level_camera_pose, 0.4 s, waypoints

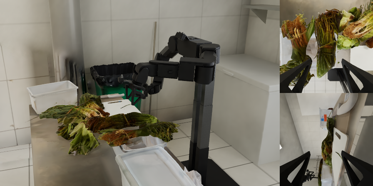R -34 753 2111, -94 0 -34, 0 100 0, 85. L -48 549 1397, -36 93 -12, -35 -2 94, 85. Camera 833, 0 34 94, 100 0 0
R491688778406500466500600500085 L488637599464593488465498594085

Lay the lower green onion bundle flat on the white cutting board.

L479664597465593488466499594085
